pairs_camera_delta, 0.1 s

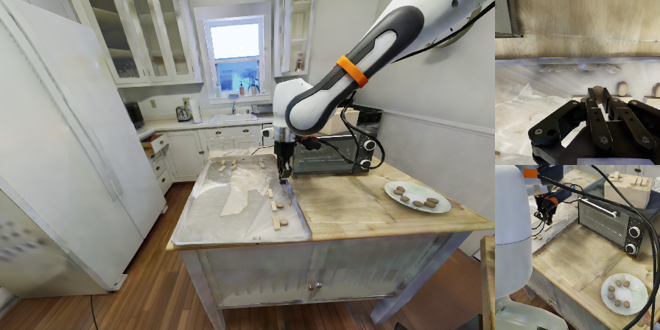R 138 60 603, 4 89 45, 4 45 -89, 15. Camera 428, -7 -88 -47

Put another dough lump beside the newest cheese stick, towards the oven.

position x=-12 y=+26 z=+27 rotation rx=+0.6 ry=+1.6 rz=-0.9 grip=-15
